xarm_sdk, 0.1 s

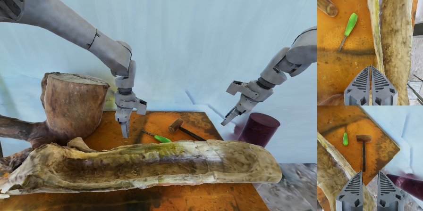R 380 -343 206, 30 17 -94, 74 -66 12, 60. L 322 185 150, -3 11 -99, -100 3 4, 3. Base. Camera -117 24 581, 87 -1 -50, -1 -100 1
right.set_servo_cartesian([379.9, -343.2, 206.1, 172.6, -19.0, 50.5])
right.set_gripper_position(423)
left.set_servo_cartesian([322.2, 185.4, 150.4, 177.9, 6.4, -92.0])
left.set_gripper_position(21)
base.move(0.0, 0.0, 0.0)

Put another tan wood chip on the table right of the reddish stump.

right.set_servo_cartesian([379.9, -343.3, 206.1, 172.6, -19.0, 50.5])
right.set_gripper_position(428)
left.set_servo_cartesian([334.7, 201.9, 148.2, 178.3, 4.6, -91.4])
left.set_gripper_position(5)
